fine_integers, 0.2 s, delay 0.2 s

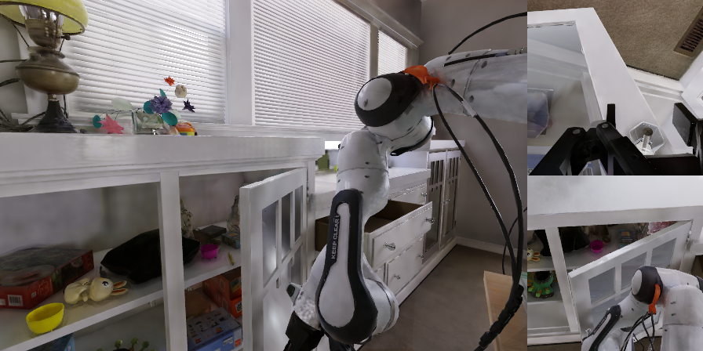R 493 118 -548, 33 32 -89, -25 94 25, 57. Camera 210 538 -28, 59 -80 -11, -81 -59 -1
49256,11837,-54779,-2816,27239,4165,5661

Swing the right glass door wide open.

49557,11991,-53907,-2853,27184,4241,5691
